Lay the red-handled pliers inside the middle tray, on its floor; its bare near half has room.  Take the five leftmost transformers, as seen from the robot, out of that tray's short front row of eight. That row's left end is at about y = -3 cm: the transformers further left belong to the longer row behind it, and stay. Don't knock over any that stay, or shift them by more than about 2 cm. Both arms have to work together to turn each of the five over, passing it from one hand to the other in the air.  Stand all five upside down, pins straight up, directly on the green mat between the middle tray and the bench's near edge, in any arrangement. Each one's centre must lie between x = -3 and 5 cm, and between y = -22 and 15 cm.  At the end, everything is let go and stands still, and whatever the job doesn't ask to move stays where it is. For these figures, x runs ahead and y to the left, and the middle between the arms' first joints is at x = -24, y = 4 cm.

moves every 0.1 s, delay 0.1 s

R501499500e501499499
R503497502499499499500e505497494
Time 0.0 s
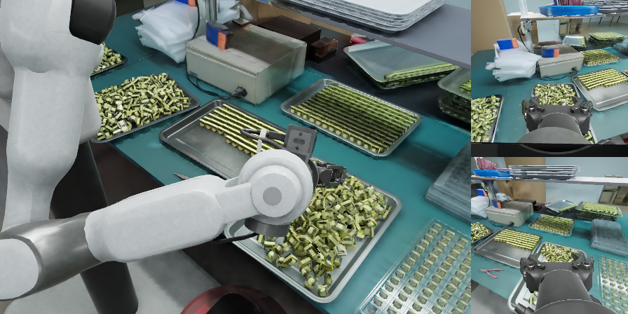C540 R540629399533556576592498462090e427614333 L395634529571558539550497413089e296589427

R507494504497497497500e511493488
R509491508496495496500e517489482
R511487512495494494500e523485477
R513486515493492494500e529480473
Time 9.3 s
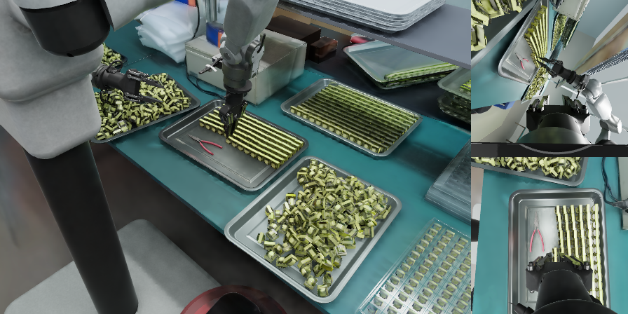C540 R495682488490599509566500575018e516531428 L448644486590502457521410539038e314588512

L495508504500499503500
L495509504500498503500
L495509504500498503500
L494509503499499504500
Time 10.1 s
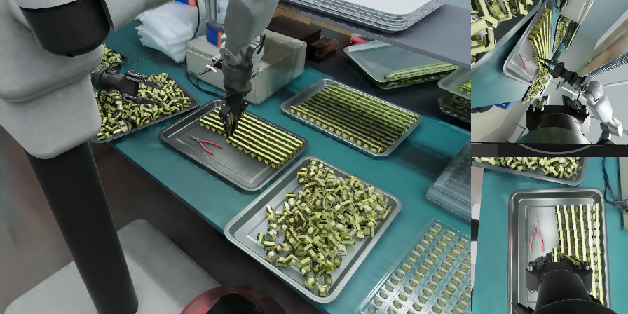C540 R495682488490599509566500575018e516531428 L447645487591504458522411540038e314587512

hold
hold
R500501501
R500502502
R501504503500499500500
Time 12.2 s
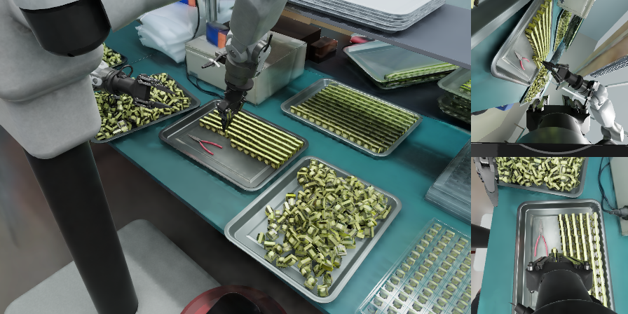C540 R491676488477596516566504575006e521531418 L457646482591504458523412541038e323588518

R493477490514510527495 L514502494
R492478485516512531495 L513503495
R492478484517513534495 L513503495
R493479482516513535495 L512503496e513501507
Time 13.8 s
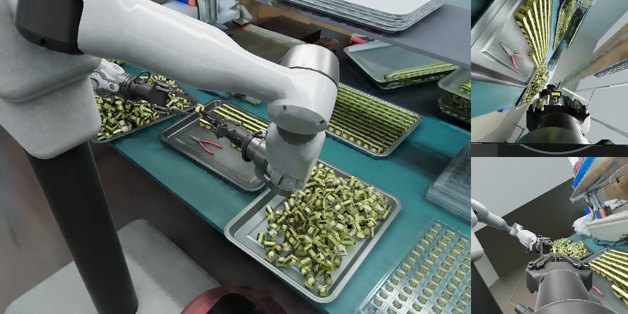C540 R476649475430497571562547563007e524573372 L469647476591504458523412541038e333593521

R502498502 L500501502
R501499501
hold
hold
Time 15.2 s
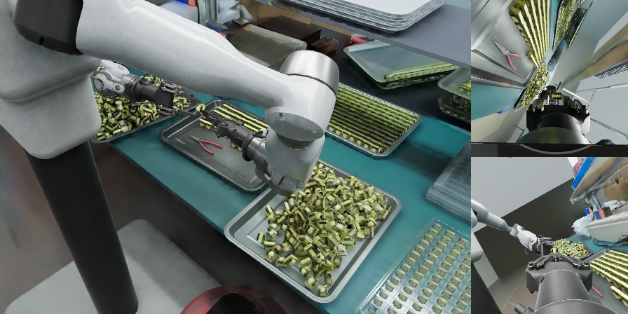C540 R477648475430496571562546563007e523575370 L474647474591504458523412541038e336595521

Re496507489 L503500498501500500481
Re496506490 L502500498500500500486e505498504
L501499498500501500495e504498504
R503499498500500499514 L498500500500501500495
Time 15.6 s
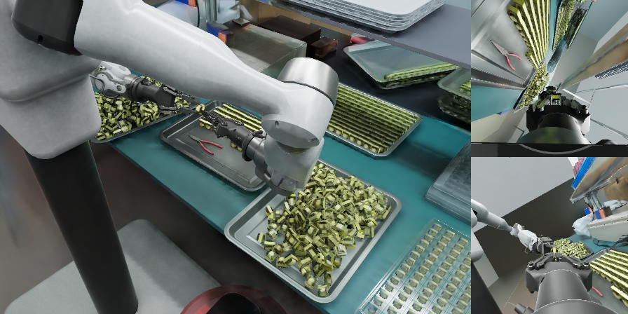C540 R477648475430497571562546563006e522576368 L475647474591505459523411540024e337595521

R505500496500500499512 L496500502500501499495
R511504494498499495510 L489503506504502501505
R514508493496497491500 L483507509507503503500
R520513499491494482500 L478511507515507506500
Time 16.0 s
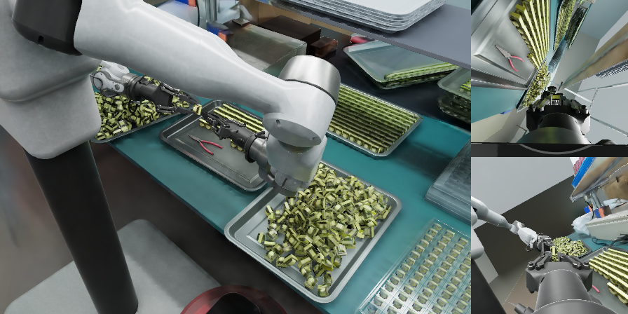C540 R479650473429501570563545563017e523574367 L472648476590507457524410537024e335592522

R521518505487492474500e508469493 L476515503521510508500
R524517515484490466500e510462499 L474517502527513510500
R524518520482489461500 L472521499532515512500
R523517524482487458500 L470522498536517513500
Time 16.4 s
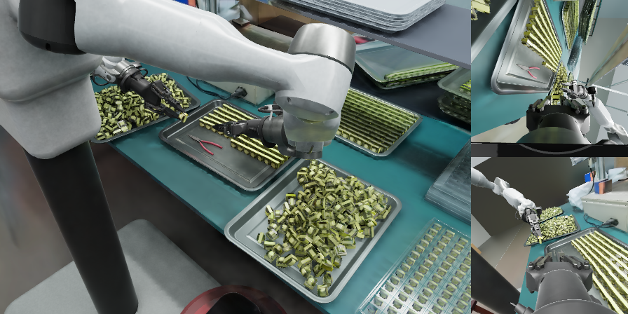C540 R487662474430546555571533562017e526562369 L461658478580536452541409499024e331583526

R520518525481485457500 L467523496539519514500
R516517525482485460500 L467523496539519514500
R513516526484485464500 L467522495539519514500
R509518521487488471500 L469521494536519514500
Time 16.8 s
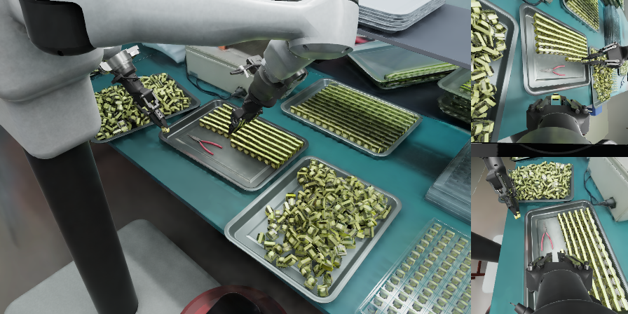C540 R496672479460587528573512567017e530550383 L447670480558573465551433446024e329576529

R504518520490490477500 L472519491533518513500e524523499
R501516513495494487500e489492548 L477517493528515510500e524526496
R498512511499497495500e491492532 L479515490522512509500
R504508505499498497500 L485511494515508506500
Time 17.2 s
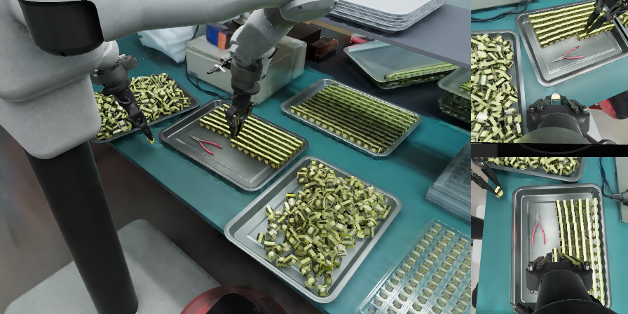C540 R499681484488599509566502575017e526545407 L434681482535594500542485410024e339584530

R501505506 L491507492509506504500
R499502506 L495503497504503502500
R499501505e499499503 L499501496
R499501504e499499503
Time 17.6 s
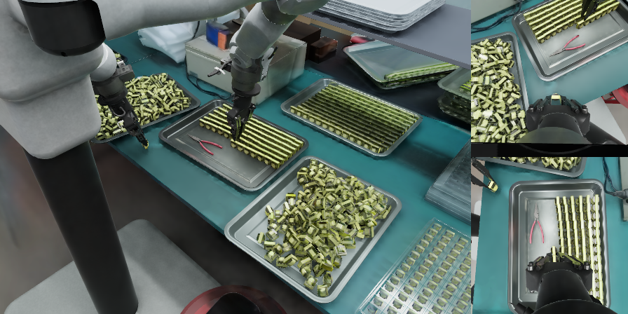C540 R500682484489599508566501575017e525544411 L430683481530595509536498407024e344588529

R500499505
R499499506
R499499506
R499500503
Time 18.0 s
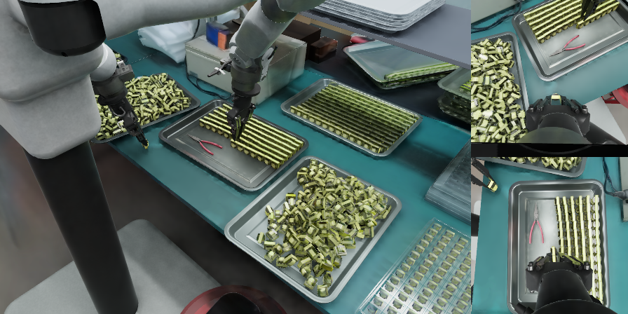C540 R500682485489599508565501576017e525543412 L430683481531595509536497407024e344588529

hold
hold
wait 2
R499501500500498500500 L500501499
R498502499500496500500 L500503499
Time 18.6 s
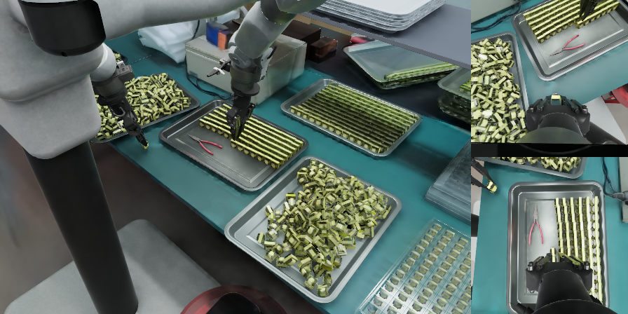C540 R500682485489599509565500576017e525544412 L430683480531595509536497407024e344588529

R497505498500495500500 L500506499
R497506498500495500500e495492512 L500509501
R498507498500497500493e495492513 L500508501e507499503
R502505499500498499493 L500507501e508498504
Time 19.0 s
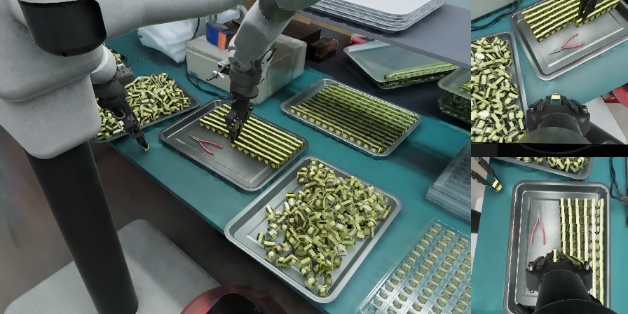C540 R499685485488599508560500580017e524543414 L430685480531595509536497407024e345589528

R501503500500499499494 L501503502501500500514
R501503500 L500501503501500500514
R500502499499500500490 L501499503501499500511
R500502499499500500490e497494508 L501497503
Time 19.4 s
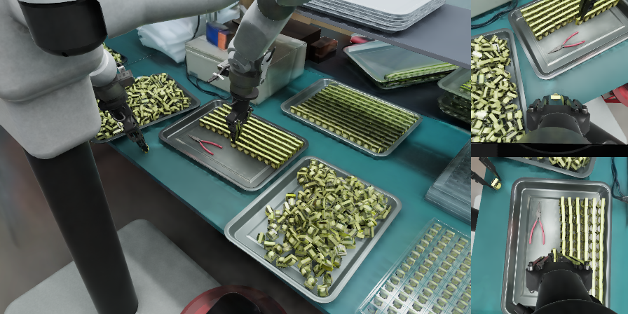C540 R499685485489599508560500580008e523542416 L430687480530595509536497407036e346588529

R500502499500500500495e496493508 L501490501
R500501498500499500495 L502484501
R499497498500499500495 L504479502497499499500e498486507
R497492498 L506476502495498498500e494483508
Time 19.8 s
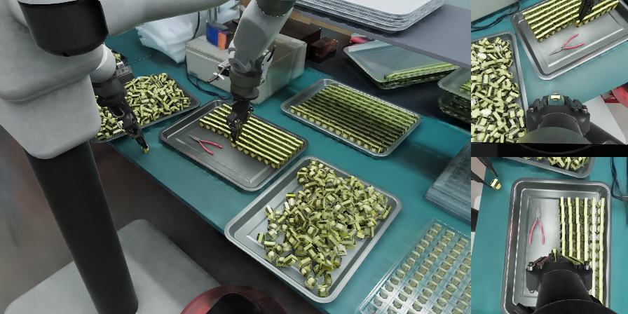C540 R499685485489599509560500580006e522540417 L430683479530595508536497407037e345587530

R496481499501501503495 L512477502490495495500
R496473500503502506495e503479487 L516478499483492492500
R495471500507505512495e509483472 L521480504478489490500
R494473496508506517495 L524481504475487490500
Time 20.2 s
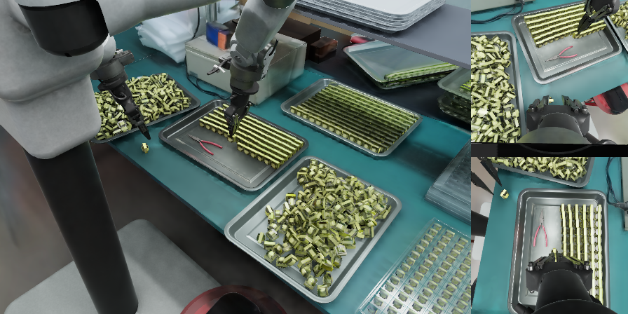C540 R497680485484598510560502580006e523536415 L434675478536593495541479411037e340580532

R493477491511509523495 L528482508471484489500
R490478492514512528495 L530481507468483487500
R488480487514514532495 L529482509467482487500
R487480486515514534495 L529482507465482488500
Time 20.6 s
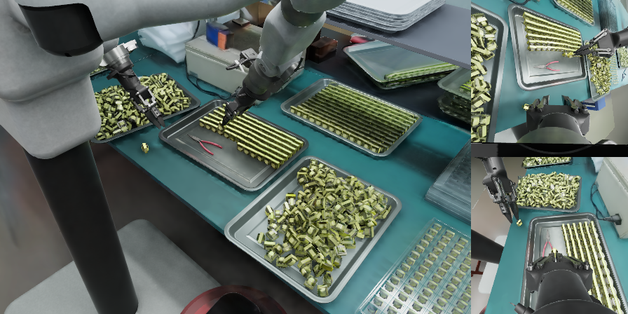C540 R489667484451581532567512573006e528539394 L448663475559571462548431446037e330574530

R487480485515514535495 L529484507466483488500
R487481484515513535495 L528486506467484488500e502526489
R487484485514512532495 L525488504469485489500e505530487
R486487485512512530495 L523489505471486490500
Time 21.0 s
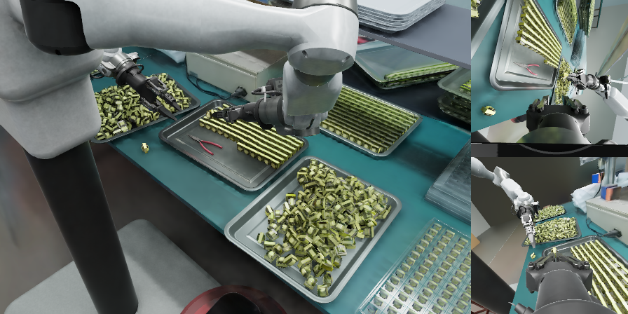C540 R482655480427538557568530566006e529555378 L460653475580534450539408499037e329581527

R487489487510509526495 L519491504476489492500
R488493489509507522495 L516494503481490494500
R491495494506505514495e490531489 L511497503487493496500
R491499496503503509495e491523488 L507499501492496498500
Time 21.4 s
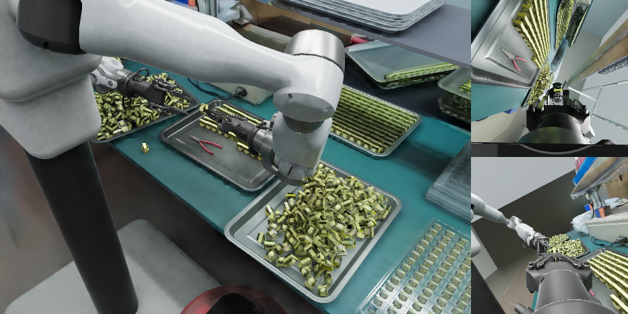C540 R479649477428504569564543564006e526569374 L468647476589509456526409533037e332590523

R498497499502502505495 L504500503497498499500
L501501502
L500502502
L501501502
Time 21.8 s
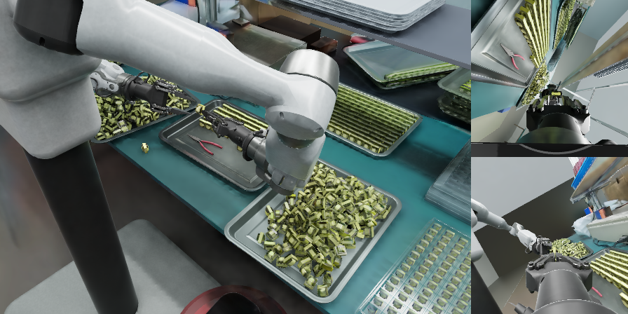C540 R477648475430497571562546564006e523574371 L469647476591504458523411540037e333592522

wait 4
L502500499
L503499499
L507498498
Re497505492 L510497496
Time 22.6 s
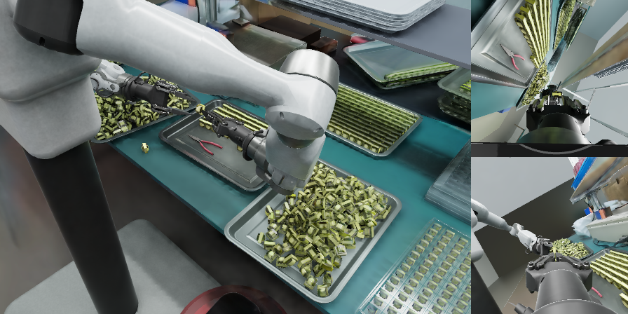C540 R477648476430497571562546564007e523575370 L470647476591504458523411540037e334593521

Re496506490 L511498495
L510499495
L508499497
L505500499
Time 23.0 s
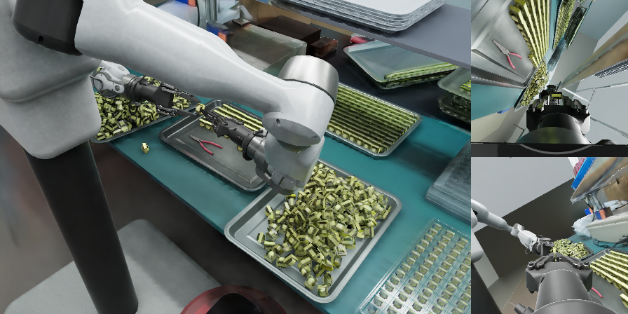C540 R477648476430496571562546564007e523576369 L474647474591504458523411540037e336595521

L504500500500500500482
Re496506491 L503500500500500500482
Re496505492 L502500501500500500487
L501500501500500500495
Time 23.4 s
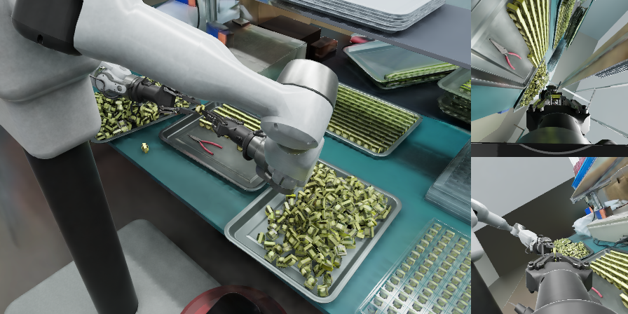C540 R477648476429497571562546564007e522577368 L475647473591504458523411540024e337595521

R502500497500500500514 L498500503500500500495
R504500495500500500512 L496500505500500500495
R511504493498499495510 L489504509504501501505
R515508492495498491500 L485506510508502503500e492484509
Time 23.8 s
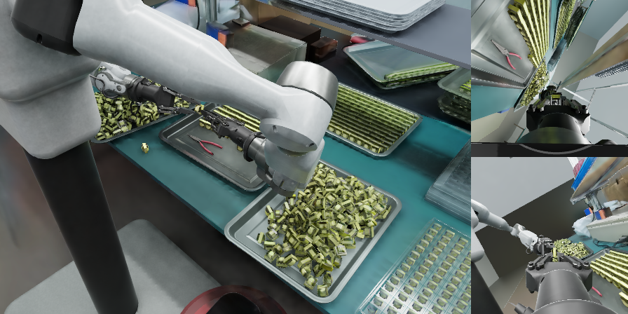C540 R478649474429498571562546564016e522576366 L474647474590505458523411540024e337594522

R521512498491495481500 L481511506515506506500e491477512
R523517502487492474500 L479515500521510508500
R528517510484490466500e510462499 L478519498528513510500
R527520514482488461500 L477521495532515512500
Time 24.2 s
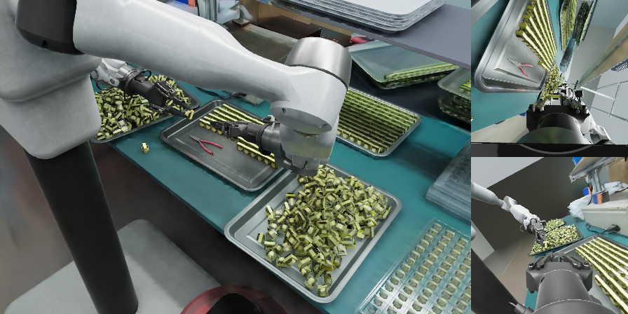C540 R485658472428532561569538562017e525566366 L466655476584526452536408513024e333586526

R527517519482487459500 L475521493536517513500
R526518520481485458500 L473523491539519514500
R521516521483485460500 L473522490539519514500
R517516521484486463500 L474522488539519514500e520512502
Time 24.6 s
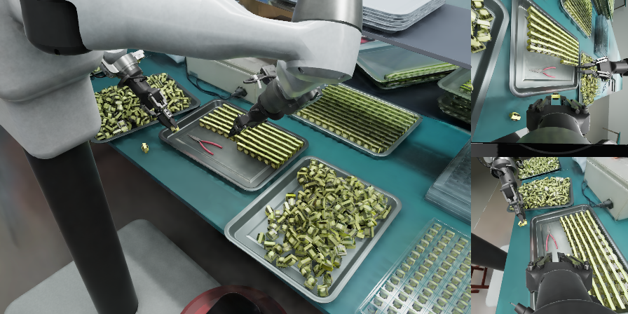C540 R498671475455583532573515566017e529553376 L454668476561569461551428453024e334580530

R510518516487488472500 L476521486536518514500e528522499
R506517516490490478500 L478519485533517512500
R504516511494495487500e493492546 L480517488527515510500
R498512510498497494500e494492531 L482515489522512509500
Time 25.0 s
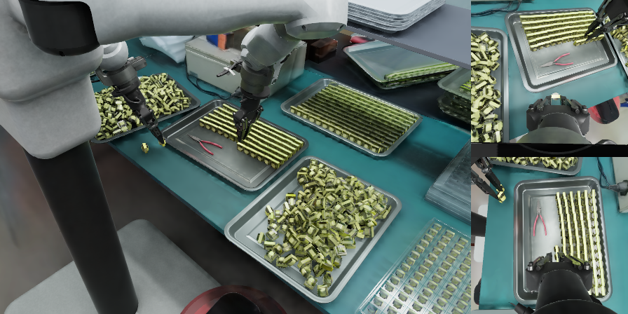C540 R503679479486598510567502574017e528548397 L443679474539592493545475414024e346587530

R503508505499498496500 L489511494516508507500
R500505505 L492508492509506505500
R500502505 L496504498505503502500
R499501504e499499503 L497502499
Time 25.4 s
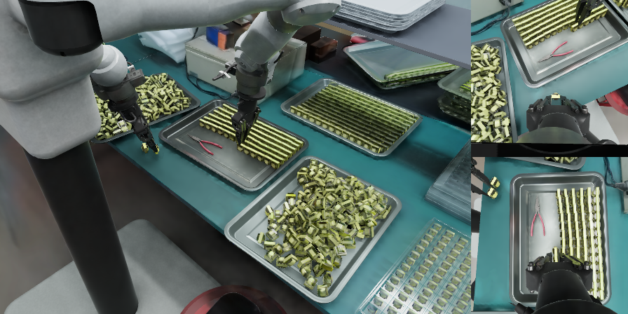C540 R504682480490599508566501575017e527546404 L439683473531595509536497407024e356593528

R499500504e499498503 L498501499
R500499505 L498501499
R500499505
R500499505
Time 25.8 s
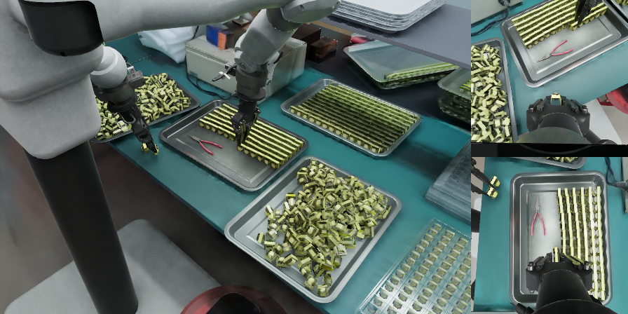C540 R504683480490599508566501575017e527545405 L439683472530595510536498407024e357594528

R500500503
hold
hold
hold
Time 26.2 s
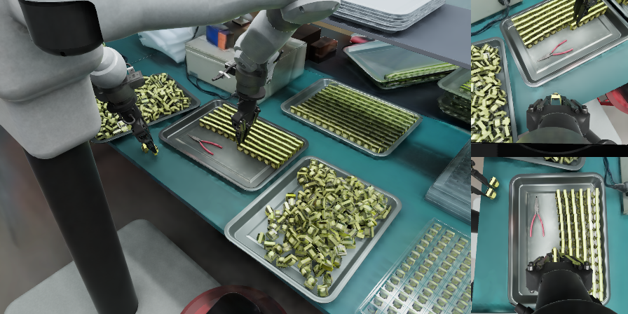C540 R504683481490599509566500576017e527545405 L438683472530595510536498407024e357594527

hold
R500501500500499500500 L500501500
R500502500500498500500 L500503500
R500504500500497501500 L500507500
R500506499500496500500e497493510 L500509500
R501507498500498500492e497493512 L501508500
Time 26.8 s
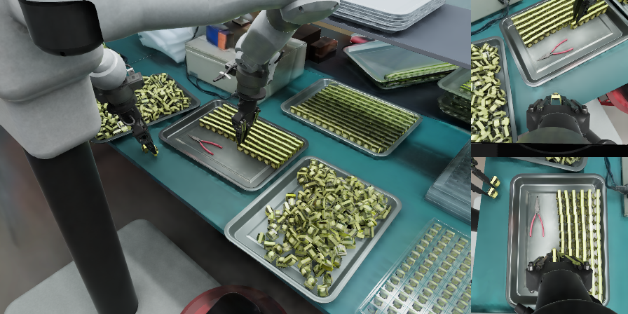C540 R504683481489599509564500577017e527546406 L438684472530595510536498407024e357594527

R502506499500499500492 L501506500e505498502
R503504501500500499495 L501504500499500500514e506496503
R501503500 L502501500500500500514
R499502499500499500491 L502498501500499500511
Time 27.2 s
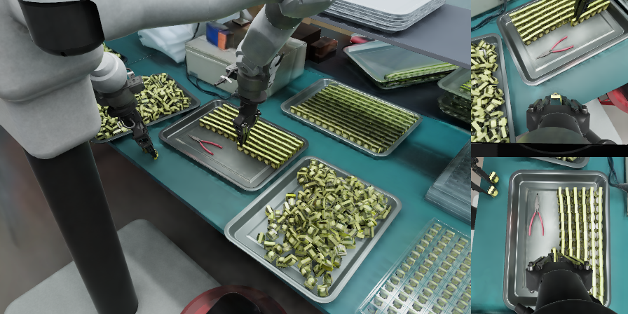C540 R504685481489599509563500578010e526544409 L438687472530595509536498407026e358594528

R499502499500499500490e497494508 L501497500
R499502498499500500494e497492510 L502490501
R499502498499499500495 L502484502
R498497498500499500495 L505478501498499498500
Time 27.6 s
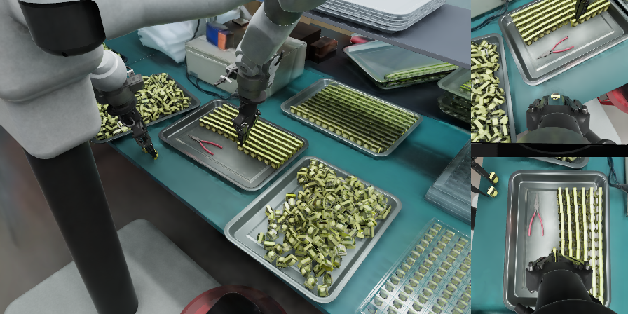C540 R504686481490599509563500578006e525543411 L438686472530595509536498407037e358593528

R497492498 L506476501495498497500
R496481499501501503495e501483495 L511476502488495495500
R496473501503502506495e502479488 L514478502483493493500
R495472500506504512495 L518479506478490490500
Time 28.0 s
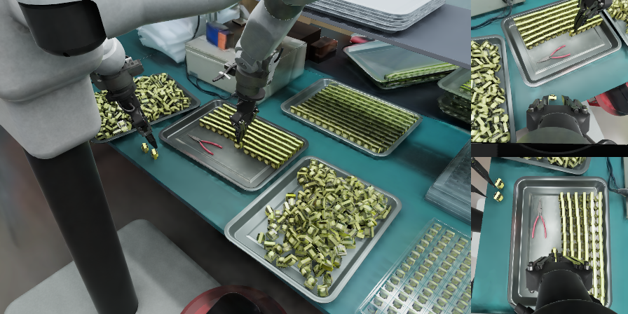C540 R502681481486599510563501578006e526539408 L440676471534594498541484410037e351588530

R491473497509506517495 L520480505474487489500
R490476494512509523495 L522481511471484488500
R485478494514510528495 L524481509467484487500
R485480491515513531495 L524481513466483487500
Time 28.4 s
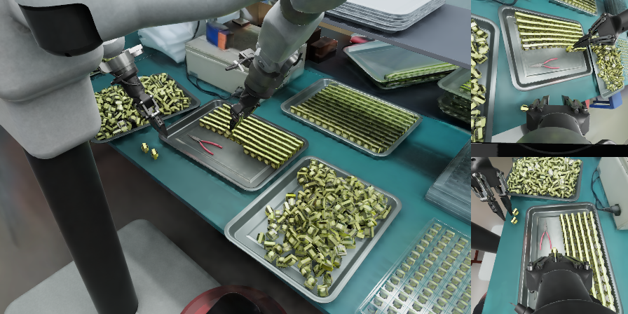C540 R496671481464591523566507575006e528537396 L448667470550582472548447430037e338580531

R483480490516513534495 L524481513465483487500
R483480488516513535495 L522483512465483488500e488514487
R483483487515513534495 L521485512466483488500e494521486
R481485488514512532495 L521486510469485489500
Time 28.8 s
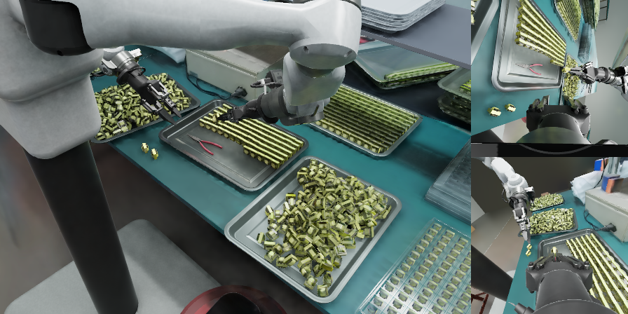C540 R487659480433555550570524567006e529550378 L459656473573549451544413479037e329580527

R481487488513510530495 L519488508472487490500
R482489490511508525495 L516489507476488491500
R484493492509507521495 L512493506480490493500
R487495495506504515495 L509495505487494496500
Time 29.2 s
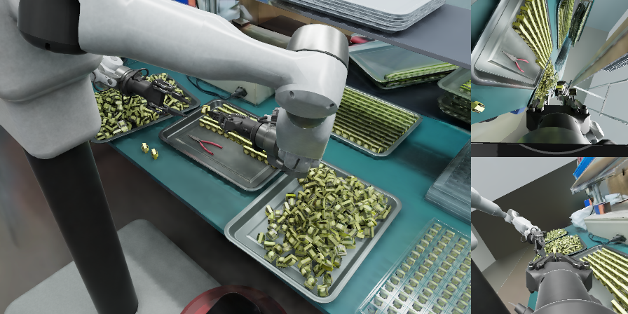C540 R480649477428508569565541564006e526567372 L467648475588512455527408530037e331590522

R490499496503502509495 L507497504492496497500
R496498499502501504495e495512492 L504497503496498498500
Re496507492
L501500502
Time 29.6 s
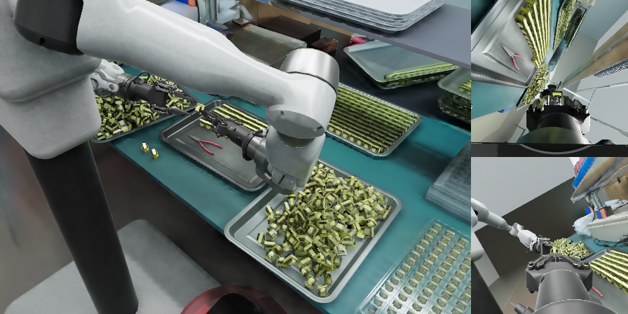C540 R476648476429497571562546564006e524574371 L469647476591504458523411540037e332593520

L501500502
L501500502
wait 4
L502498500
L504497499
L507497497
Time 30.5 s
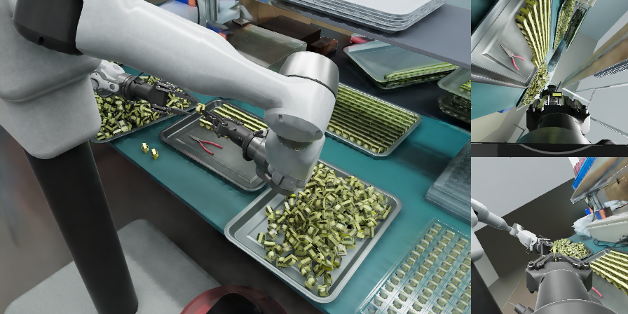C540 R477648475430497571562546564006e523575370 L470647476591504458523411540037e333594520

L509496495
Re496505491 L510497494
Re496507490 L510498494
R502500501 L507499496
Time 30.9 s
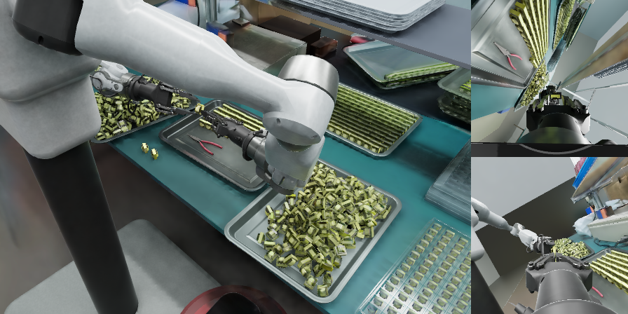C540 R476648475429497570561546564006e523576369 L473646475591504458523411540037e334595520

L505500498
L503501499501500500482
L503501499500500500482e505497504
Re497505493 L501501500500500500487e504497504
